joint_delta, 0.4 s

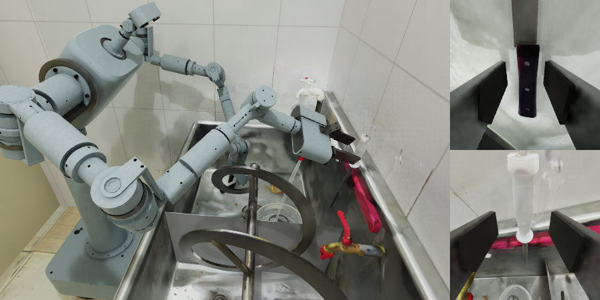R joints 30 61 28 -87 28 61 66, 802 -234 610, 91 11 -41, 0 -96 -27, 61. L joints -38 100 -123 58 54 55 -95, 455 246 31, -20 19 -96, 62 -74 -27, 42. Camera 520 -863 1018, -8 82 -56, 100 10 0

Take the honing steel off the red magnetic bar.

R496522502561501458478499 L504489480500523511495499
